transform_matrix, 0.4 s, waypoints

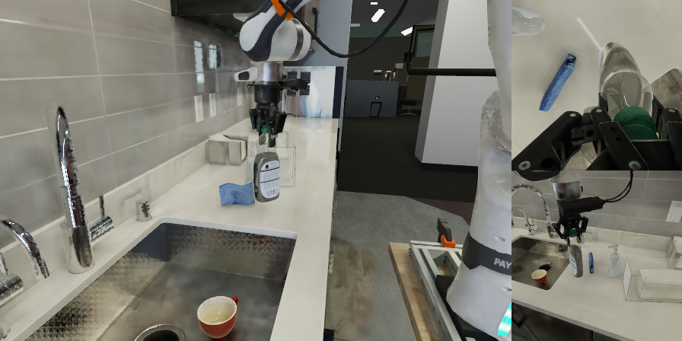R 472 -341 224, 0 0 -100, -78 63 0, 40. Camera 287 548 427, 23 -93 -30, -97 -24 0
matrix: -0.628 -0.778 -0.005 0.472 -0.778 0.628 0.001 -0.341 0.002 0.004 -1.000 0.224; gripper: 0.040

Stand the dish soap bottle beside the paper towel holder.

matrix: -0.824 -0.567 -0.008 0.408 -0.567 0.824 0.001 -0.477 0.006 0.006 -1.000 0.222; gripper: 0.000
